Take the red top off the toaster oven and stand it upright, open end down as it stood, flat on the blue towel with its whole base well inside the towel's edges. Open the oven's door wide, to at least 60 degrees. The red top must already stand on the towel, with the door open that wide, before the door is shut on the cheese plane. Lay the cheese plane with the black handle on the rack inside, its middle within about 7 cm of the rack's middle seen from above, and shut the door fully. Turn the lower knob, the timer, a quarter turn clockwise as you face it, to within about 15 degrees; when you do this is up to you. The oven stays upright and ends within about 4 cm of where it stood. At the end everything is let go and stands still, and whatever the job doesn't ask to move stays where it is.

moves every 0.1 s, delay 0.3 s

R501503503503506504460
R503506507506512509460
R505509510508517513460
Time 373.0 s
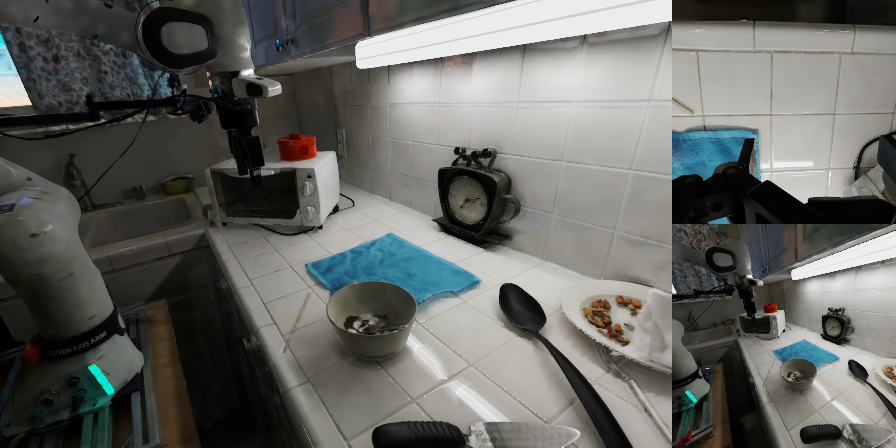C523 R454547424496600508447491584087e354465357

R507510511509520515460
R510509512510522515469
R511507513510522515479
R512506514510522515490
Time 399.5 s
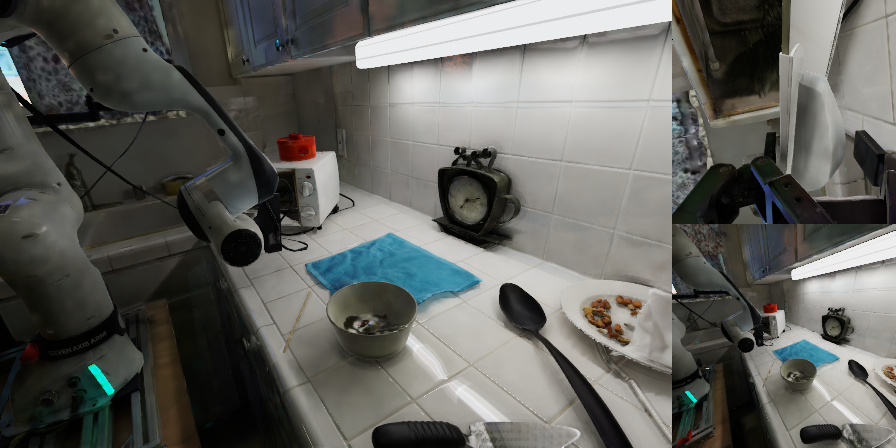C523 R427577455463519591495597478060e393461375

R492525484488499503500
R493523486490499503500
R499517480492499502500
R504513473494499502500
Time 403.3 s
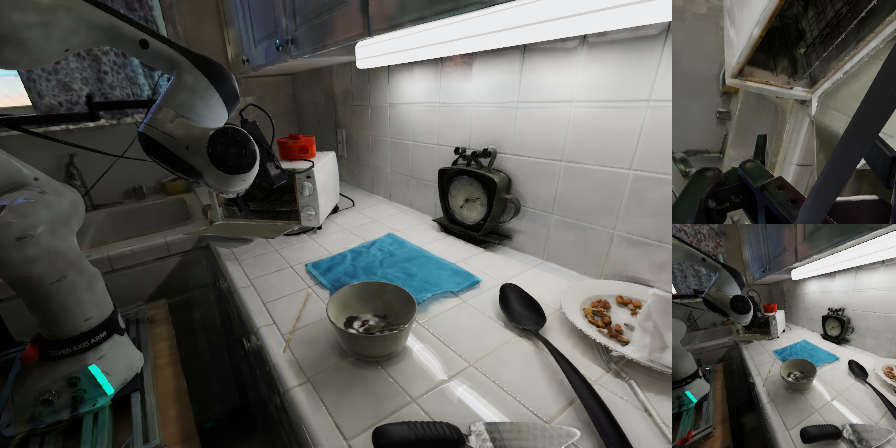C523 R434552444462539584545587480071e361463358

R538493534505494482500
R540492536505493481500
R537494532505494483500
R539493535505494482500
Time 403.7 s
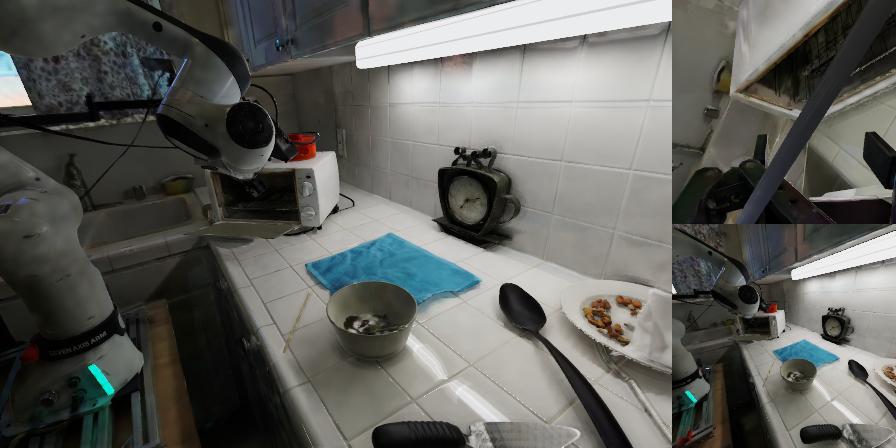C523 R441546450463540584560579489071e366462359

R541492537506494481500
R537494534505495483500
R538493536505494482500
R540492538505493481500
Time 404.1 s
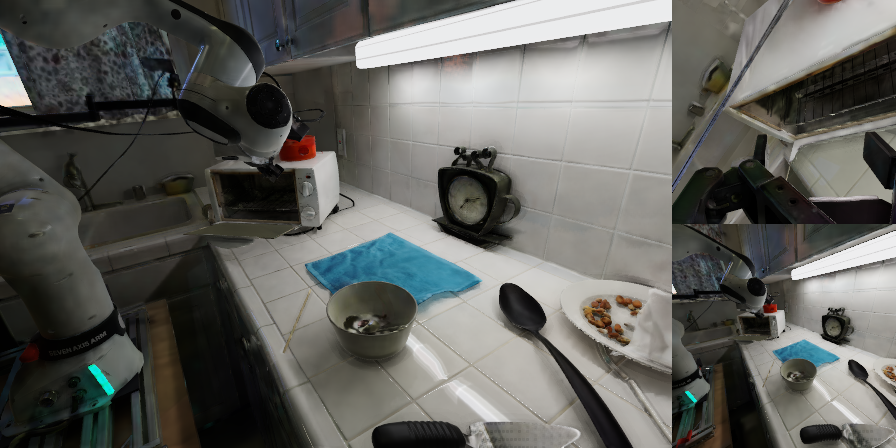C523 R448541457465541584573568497071e371461362

R536494535505494483500
R539493538505494483500
R541493540506494481500
R537495536505495483500
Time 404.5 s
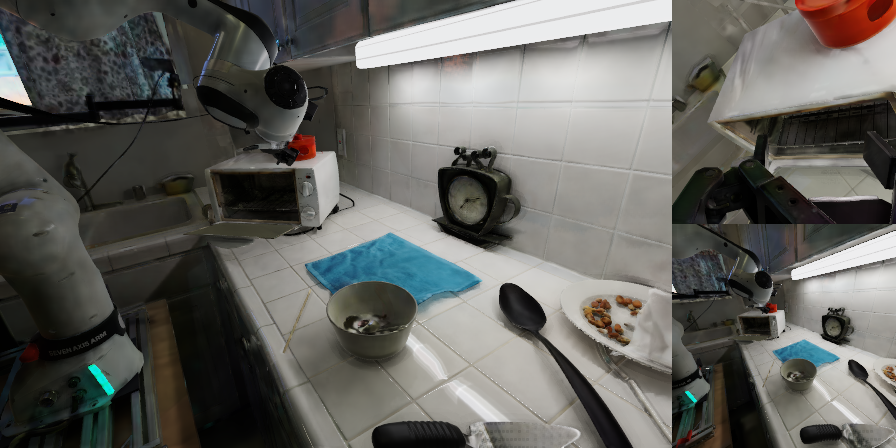C523 R456536463466543584583555506071e377460366

R537494540506494482500
R537493543506493481500
R533496539506494484500
R529498546506494483500
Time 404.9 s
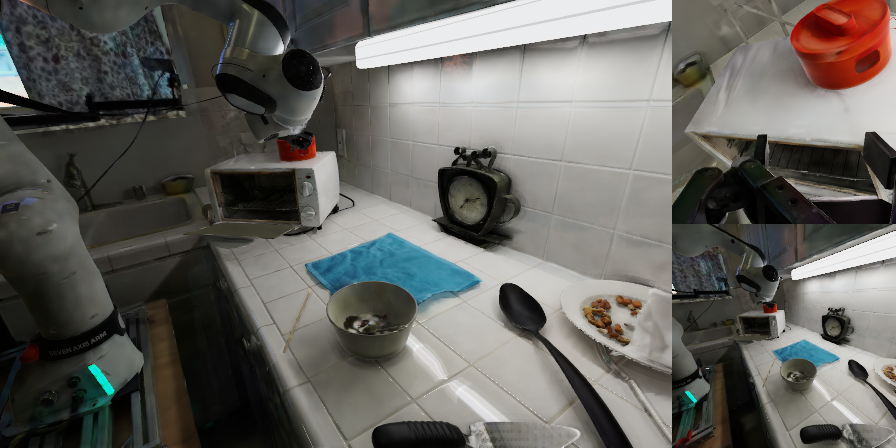C523 R464532470468544584591540513071e382460370

R524500550506494483500
R520501550505494484500
R514503549505495486500
R510505544504496488500
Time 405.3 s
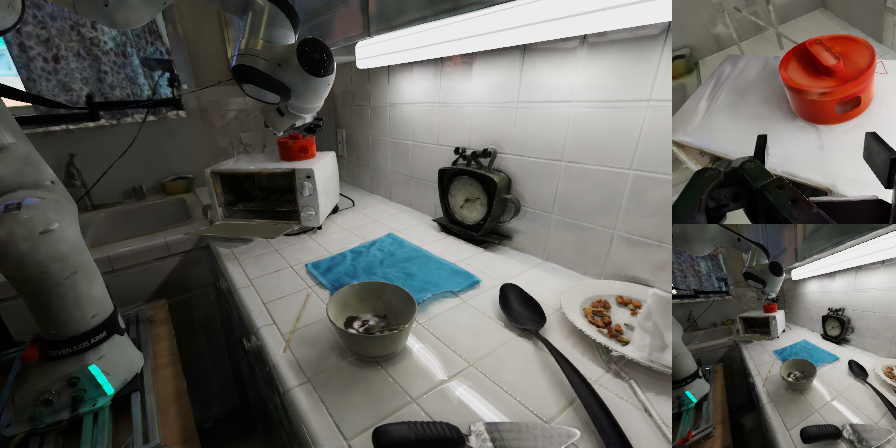C523 R470527478469544585595524521071e387460374

R507507539504498490500
R506508534503498492500
R506508531503499493500
R507508527503499494500
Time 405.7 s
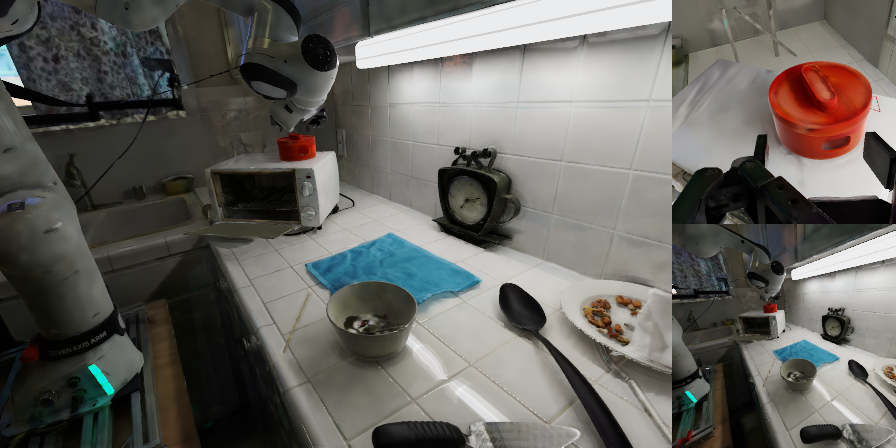C523 R472526489470544585595511528071e391461378

R507509526503500494500
R507509525502500495500
R506509525502500495500
R506508525502499496500
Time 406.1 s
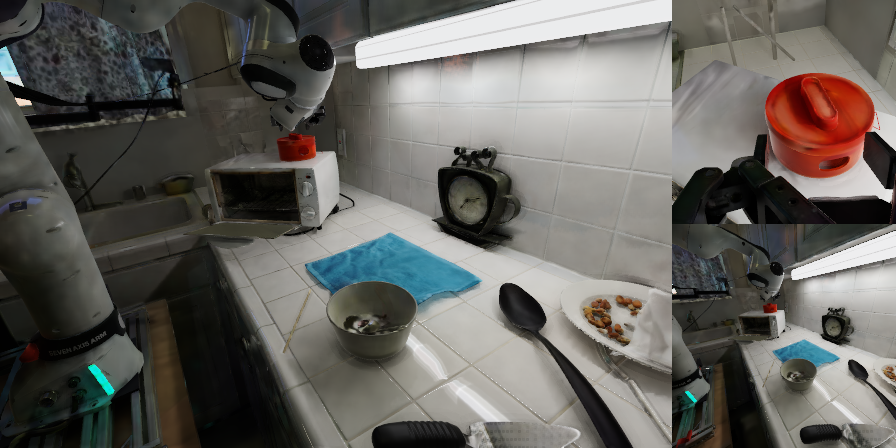C523 R471525493471544585595506530071e391461379

R506509522502500496500
R507509519502500497500
R508509517
R508509516
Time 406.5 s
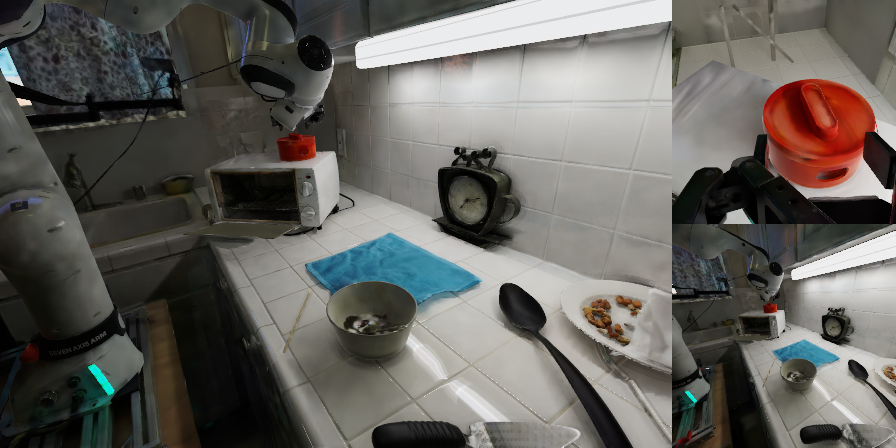C523 R470525496471545585595502531071e392461380

R508509516
R507509515
R506509514
R504507510
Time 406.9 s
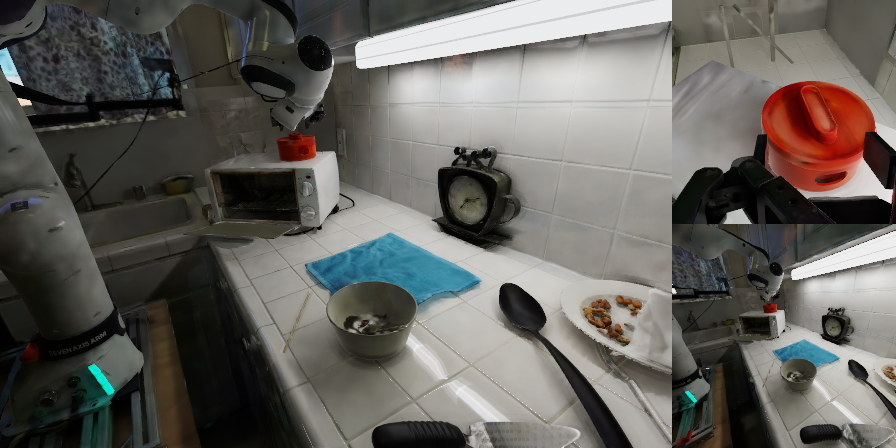C523 R471525497471544585595501531071e392461381

R503503505
hold
R500497499
R499497498
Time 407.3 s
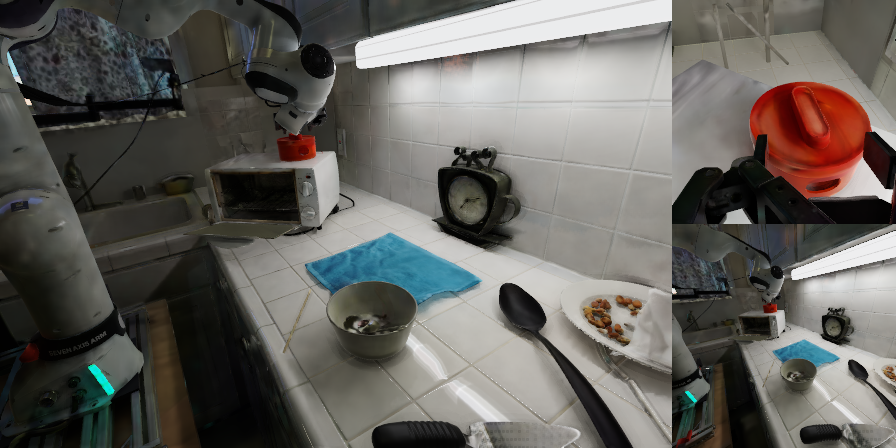C523 R472528501472544585595500531071e394462383

R499498497
R498499497
R498499497
R498499497
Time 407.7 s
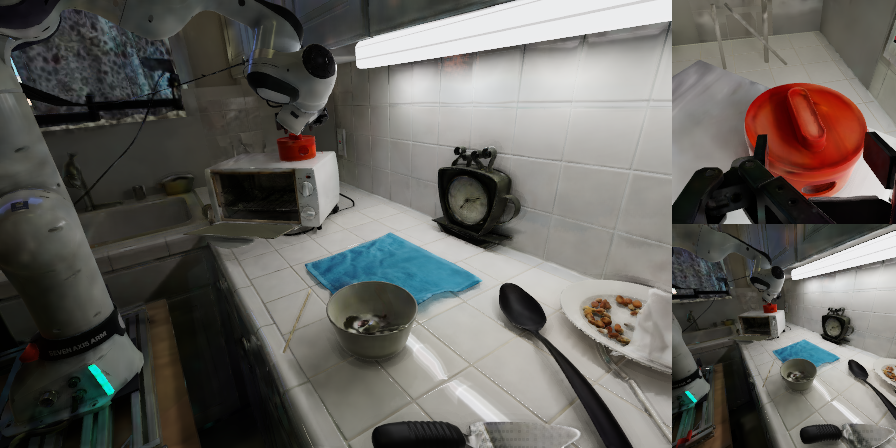C523 R473528502472544586595499531071e395462384

R498499497
R498499497
R498500497
R498501497
R498501497
R499501498
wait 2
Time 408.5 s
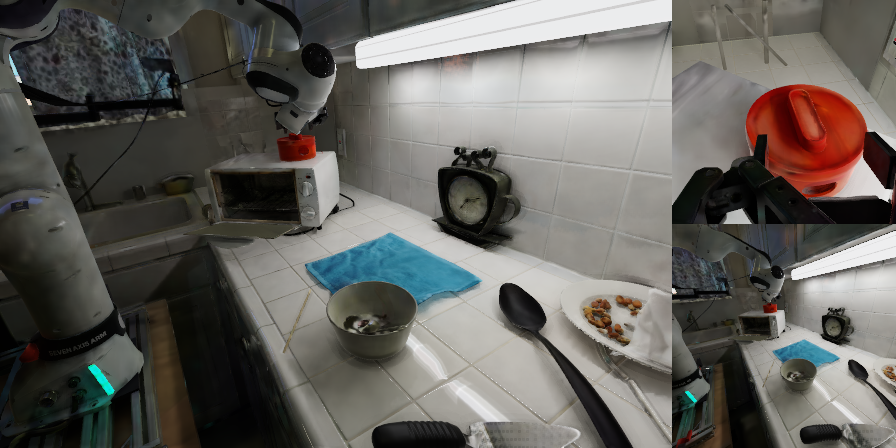C523 R472527501472544586595499531071e394462383

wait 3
R497503512
R494506521
R492508528
R492509529
R494510528
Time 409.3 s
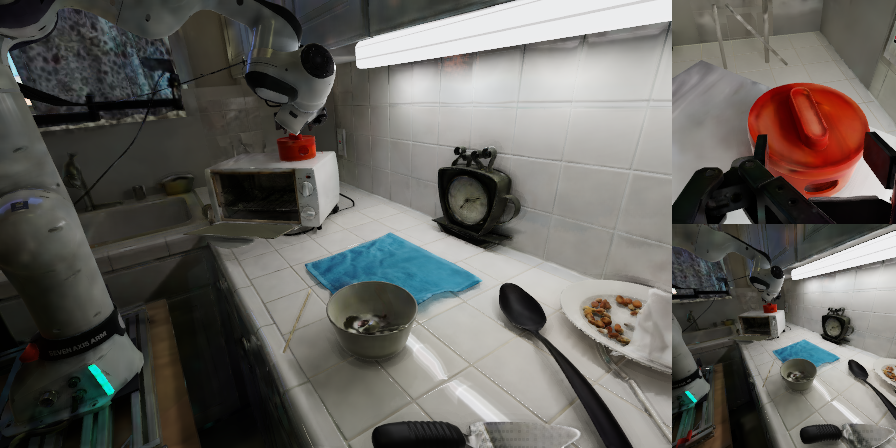C523 R472528501473544586595499531071e394462383

R497509524
R500508522
R501506520
R502506520
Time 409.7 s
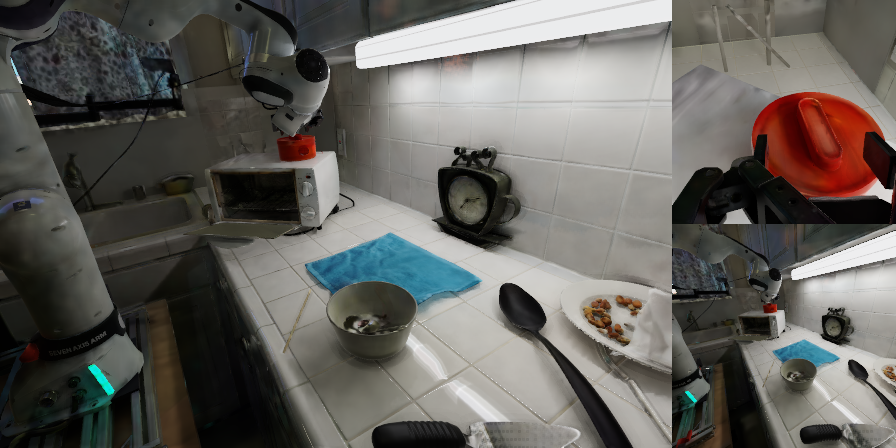C523 R468529507472544585595499531071e394462385

R502505520
R502506520
R502506520
R503504517
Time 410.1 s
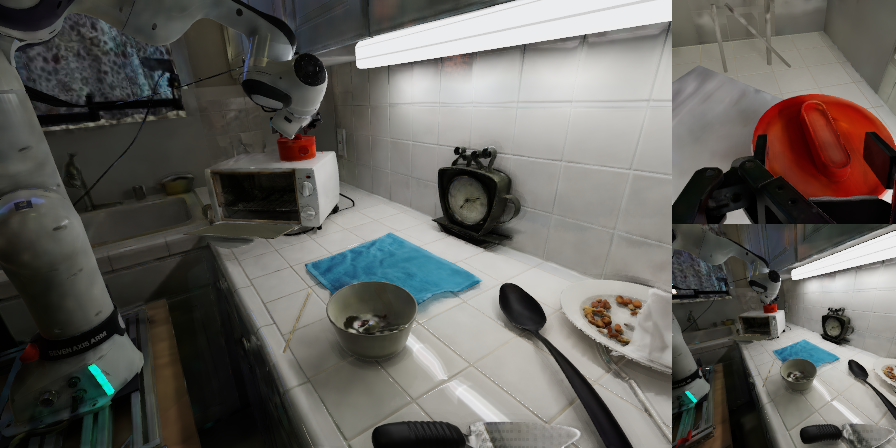C523 R467531509472544585595500531071e395462386

R504503515
R504502513
R504501512
R504501512
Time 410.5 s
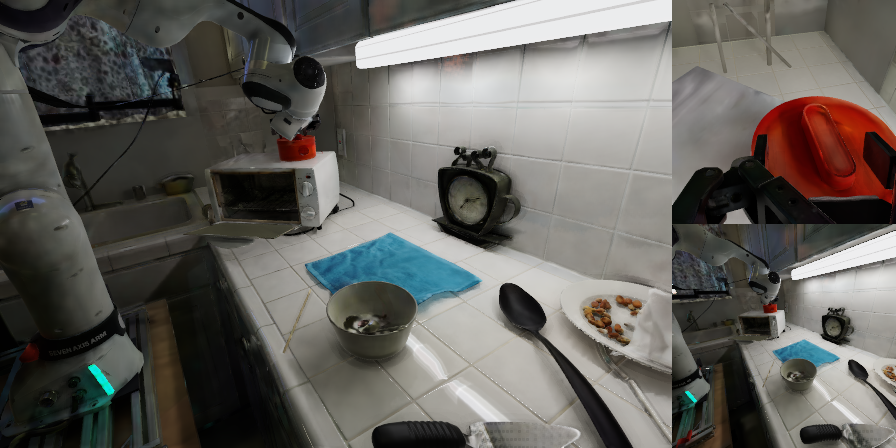C523 R467532511472544585595500531071e396463387

R504501512
R504502511
R503502508
R502502505
hold
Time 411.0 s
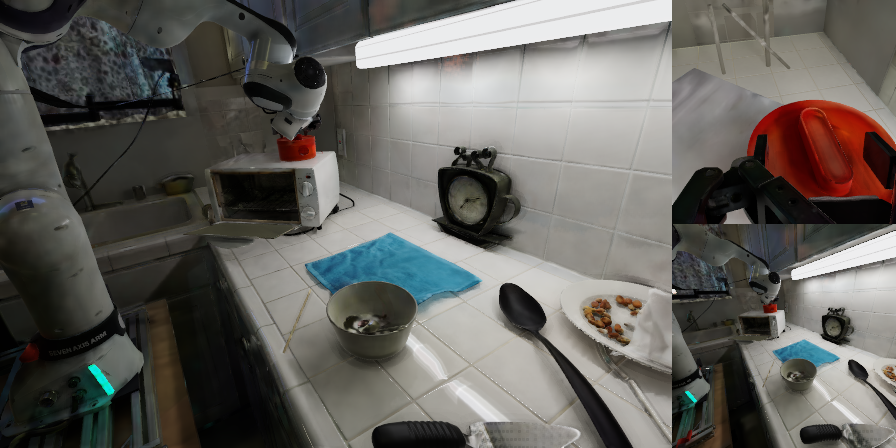C523 R467532513473544586595500531071e396463388

hold
R499498498
R499498498
R499499498
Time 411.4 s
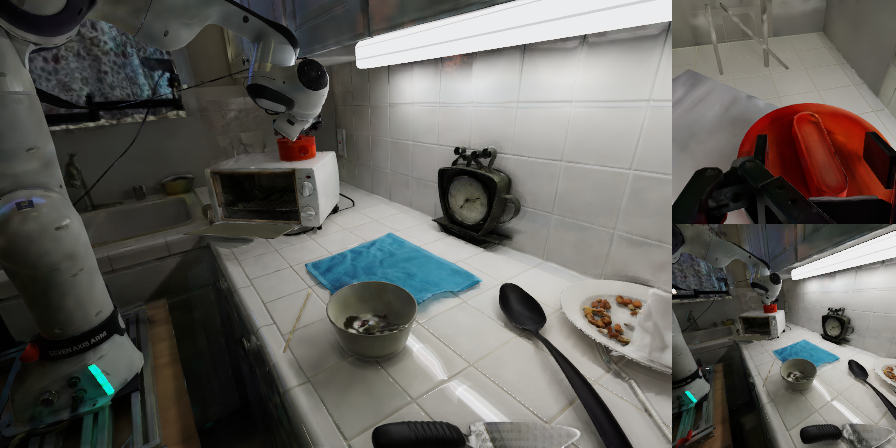C523 R468533515472544585595500531071e398464390

R499499498
R499499497
R499499498
R499499498
R499499498
R499499497500501501460
R499499498500501501460
R499500498500500501460
R498501497499500501460
R498502497499500501460
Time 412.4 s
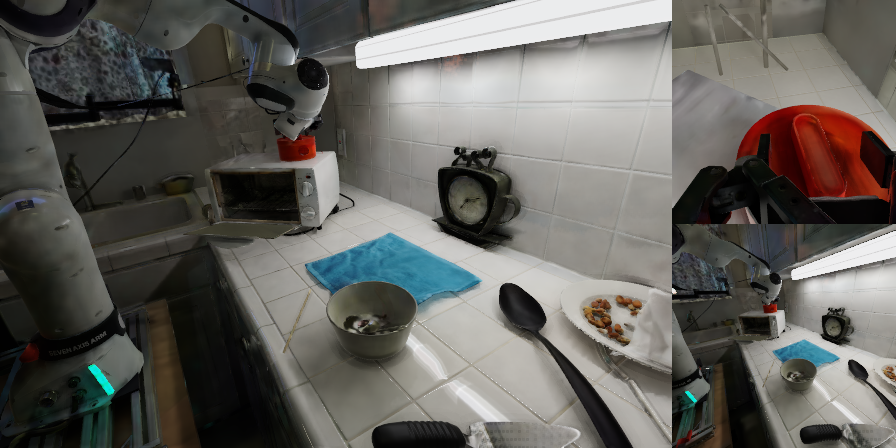C523 R468532515472544586595499531062e398464389

R499501498499500501463
R499501498500500500474
R500501498500500500477
R500501499500500500477
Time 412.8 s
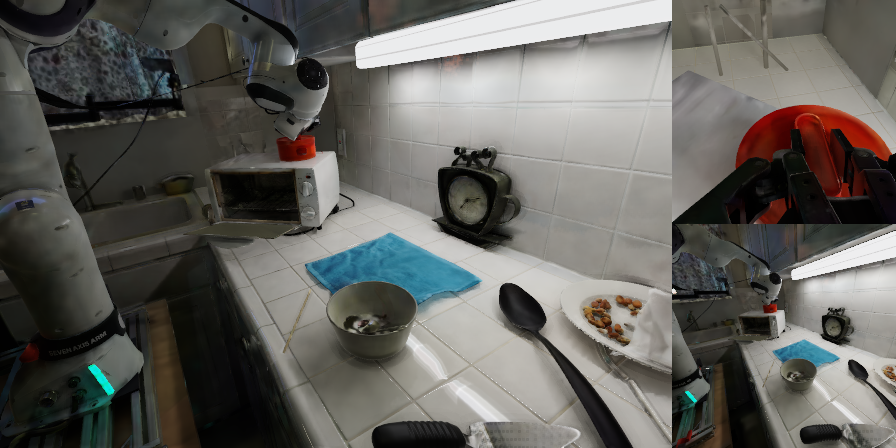C523 R468532515472544586595500531024e397464389

R500501499500500500477
hold
hold
hold
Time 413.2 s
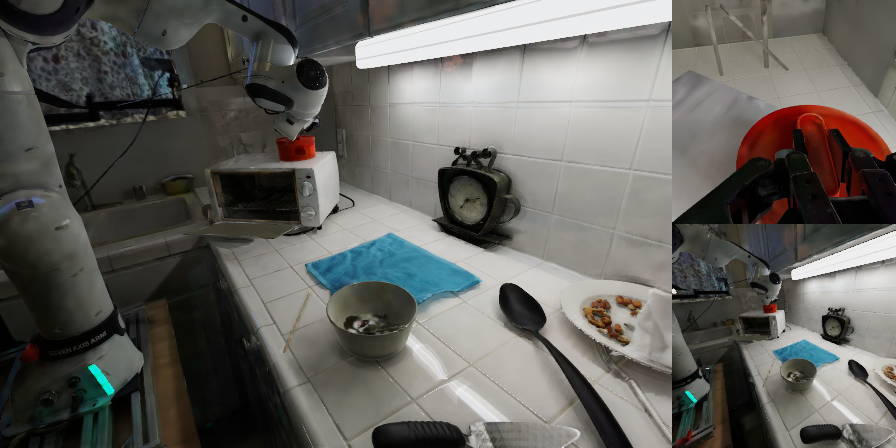C523 R468532515473544586595500531023e397463389

hold
R500497500
R500493500
R500489500
R500486500
R500487500
R500490500
R500493501
R500495501
R500496501
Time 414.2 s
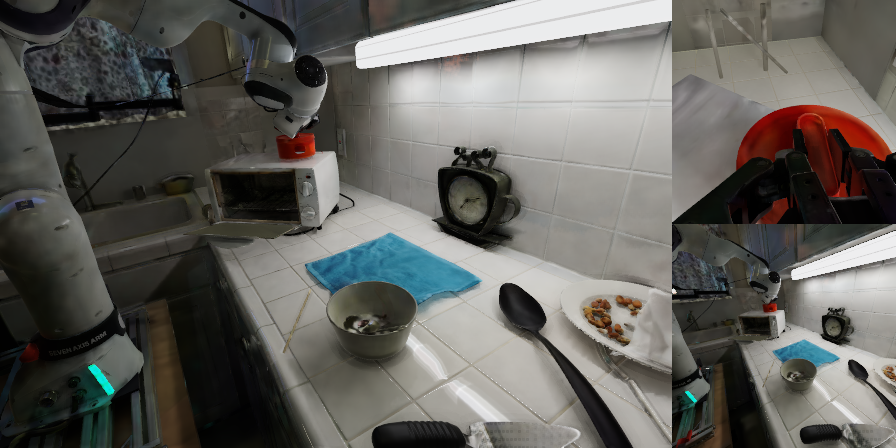C523 R468530514473543586595499530023e396463388

R501497501
R501497502
R501498502
hold
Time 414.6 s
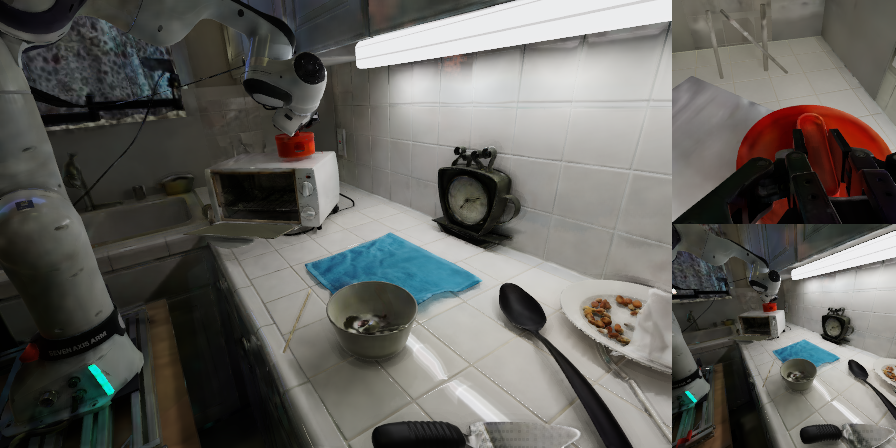C523 R467529514473544586595499530023e396463388

hold
hold
hold
hold
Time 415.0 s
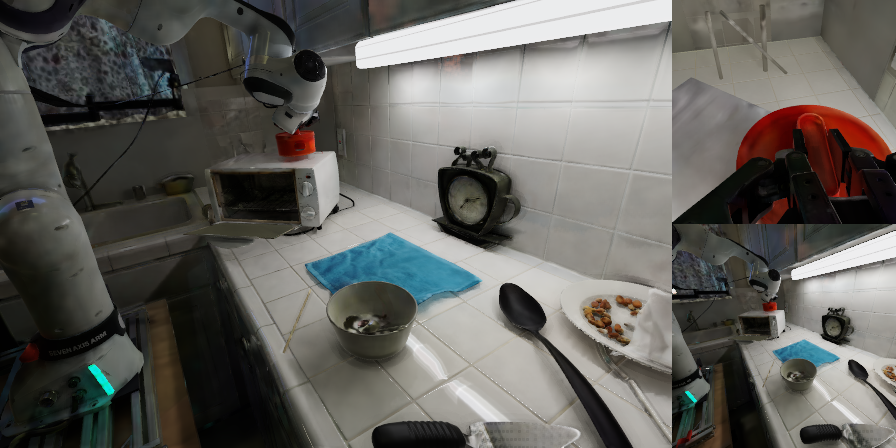C523 R468528514473544586595499530023e396463388

hold
R501502501
hold
hold
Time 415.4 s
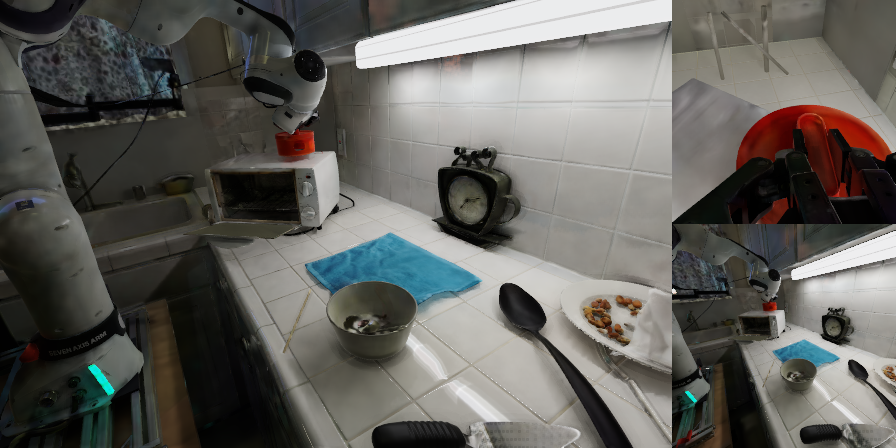C523 R467528514473544586595500531023e396463388

hold
hold
hold
hold
R502499485500502500490
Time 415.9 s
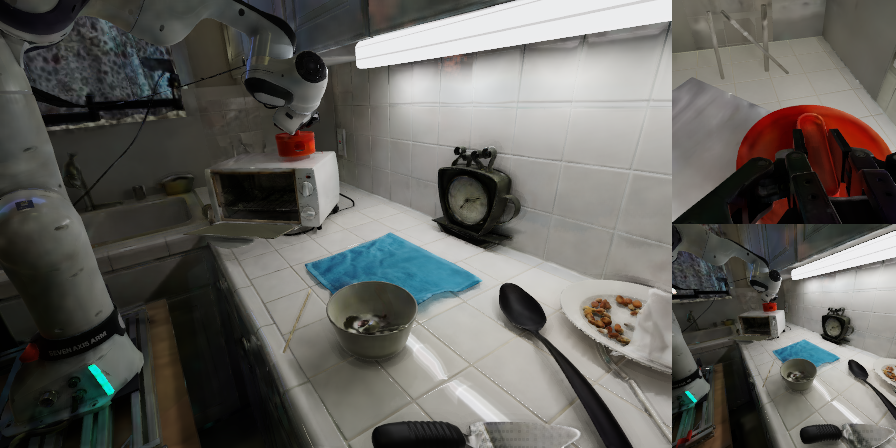C523 R468529515472544586595500531023e396463388

R504499470500504500490
R505499456500505500490
R500498460500504500490
R497497456500505499490
R495497454500505499490
R495498449500505499490
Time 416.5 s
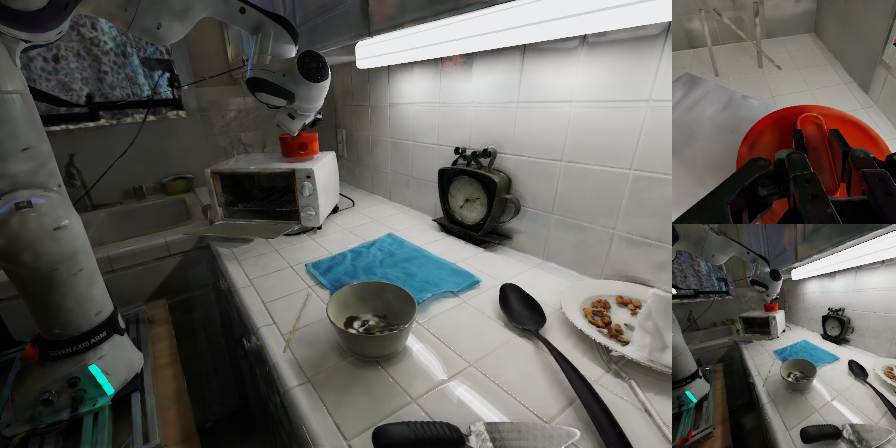C523 R471529509475544586596501527023e396463386

R493499458500504499490
R493499457501504499490
R494500455501505498490
R495500449500505498490
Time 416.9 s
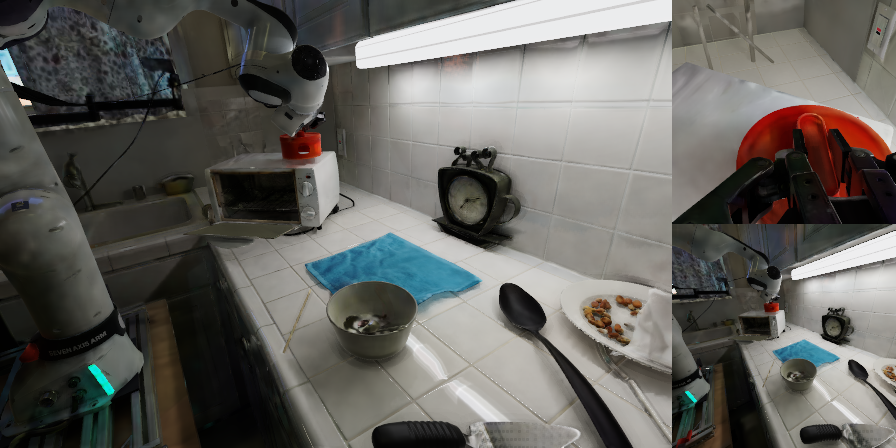C523 R474528498479544587597501522023e391461381

R494500459500504498490
R493499458501504498490
R494499456501504498490
R495500451501505498490
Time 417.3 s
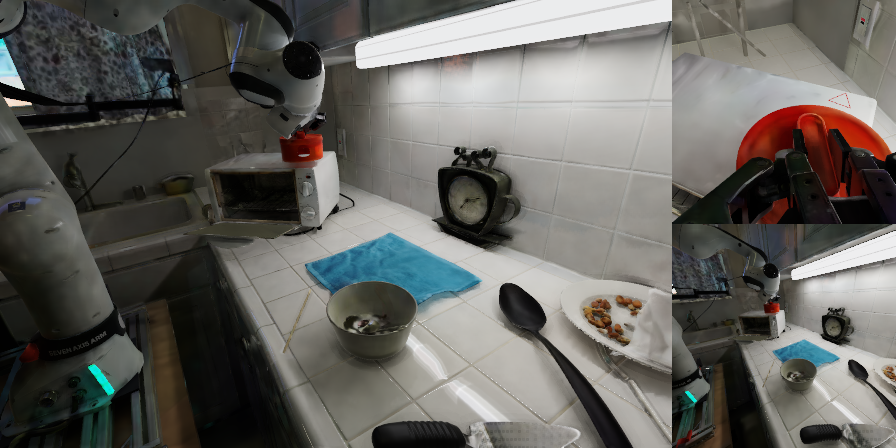C523 R476528486484544588599502517023e387460375

R494500460501504498490
R496502460501504498490
R498505459500505498490
R501508454500506498490
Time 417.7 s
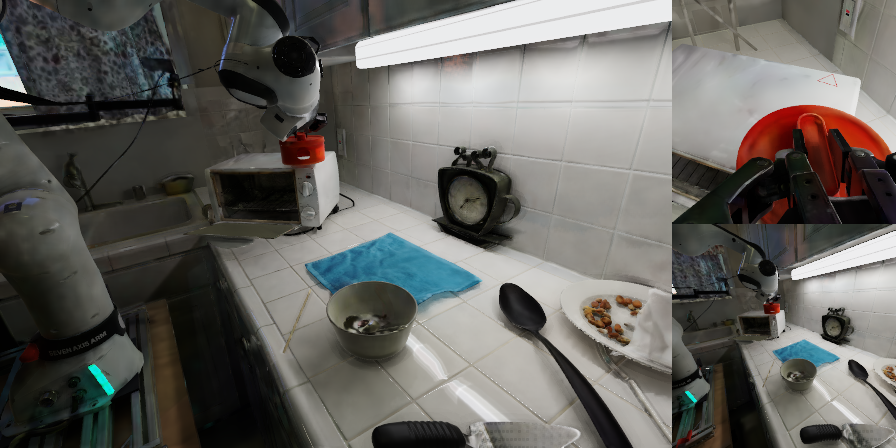C523 R478528474488544589599502512023e382460370

R499507464501504498490
R503512468501505498490
R508518471501505498490
R514525470500507498490
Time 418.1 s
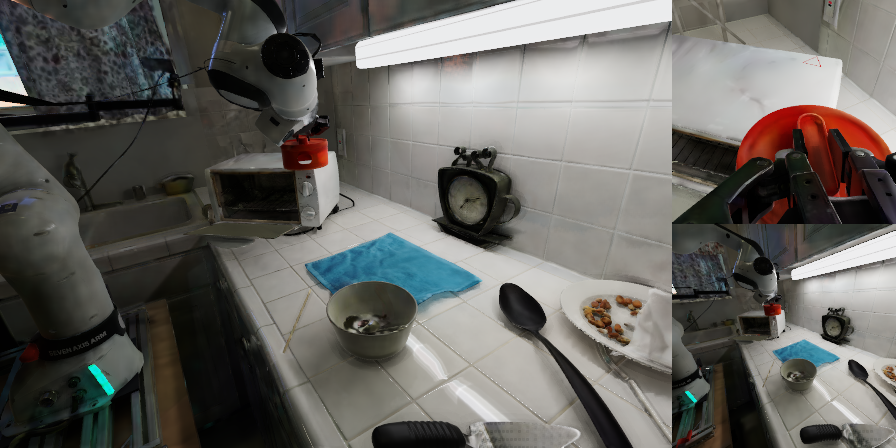C523 R481529463494544589600502506023e379460367

R511521477500505498490
R516525479500506498490
R521528481500507498490
R526532479501508498490
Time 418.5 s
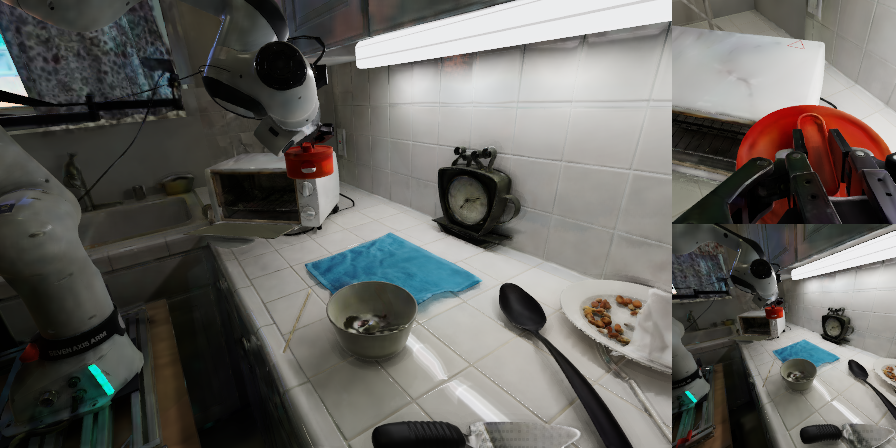C523 R485533454498544590600502501023e378460366

R522527484501507498490
R524529483500508498490
R527529482500509497490
R531531479500510497490
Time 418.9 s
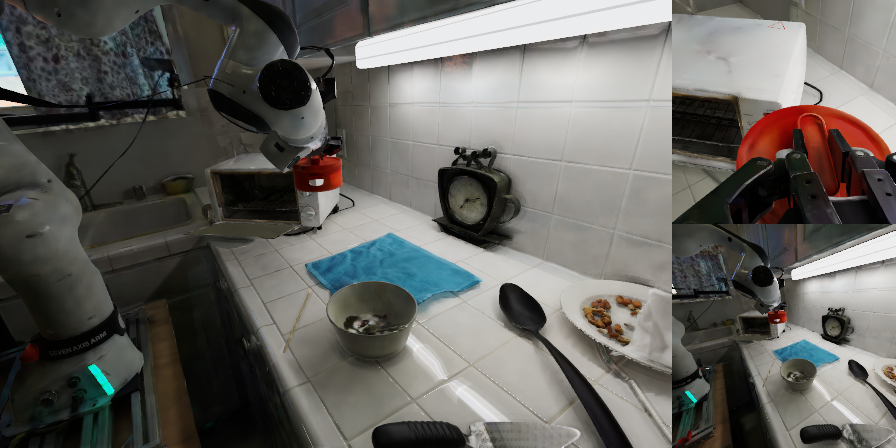C523 R490539448502544590600502496023e382460367

R525525484500508497490
R527526483499508497490
R530527482499508497490
R534531479499509497490
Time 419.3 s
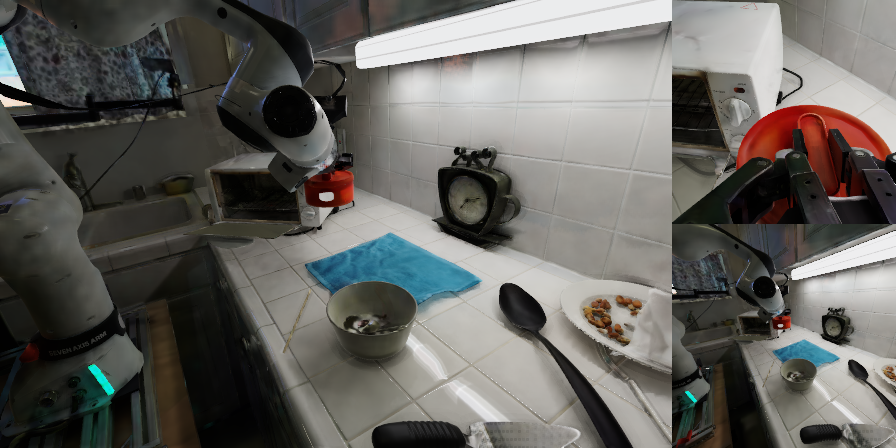C523 R496547443508544590599502490023e387460369

R527526483499508497490
R528528482499508498490
R529529481499508498490
R533532478499509498490
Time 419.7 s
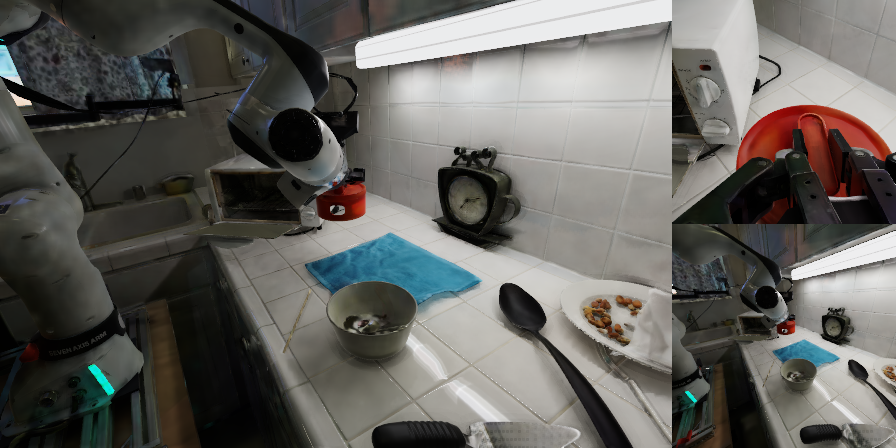C523 R503554437514544589599502483023e393461372

R527526483499507497490
R525530484499507498490
R522531487499506498490
R520531488500506498490
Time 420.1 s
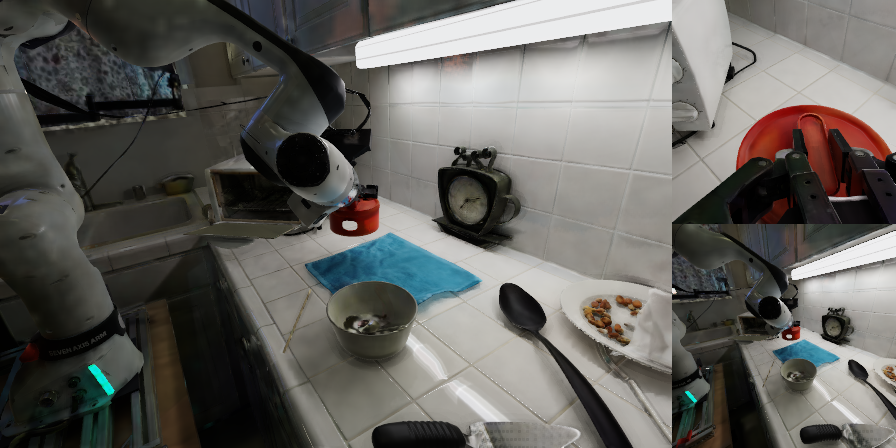C523 R510562432520544588597502477023e400463374

R516530490500504498490
R512527493500503498490
R509522495500502498490
R507515497500502497490
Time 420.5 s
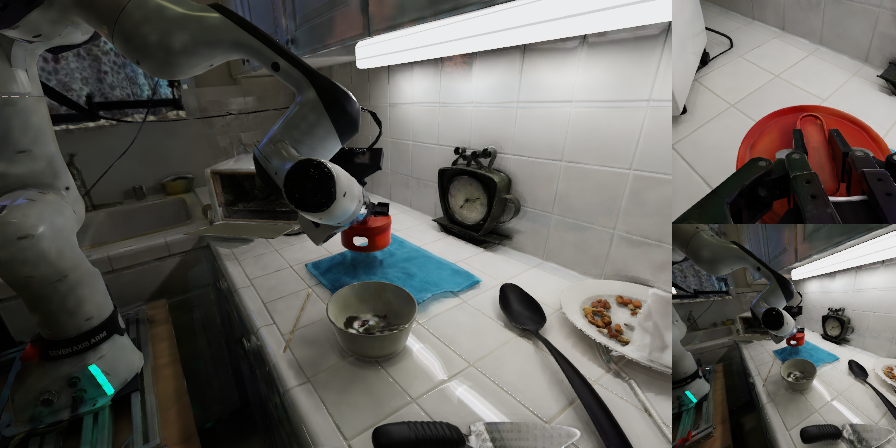C523 R516570428525544586596502471023e407465377

R505511498500502497490
R503509499
R502510499
R502511499
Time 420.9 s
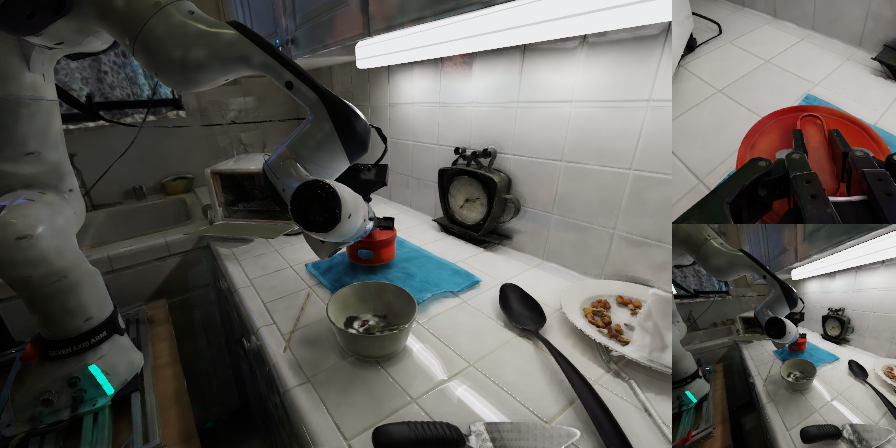C523 R518576427526545585595502470023e412467379

R502512499
R502512499
R502508499
R502505499
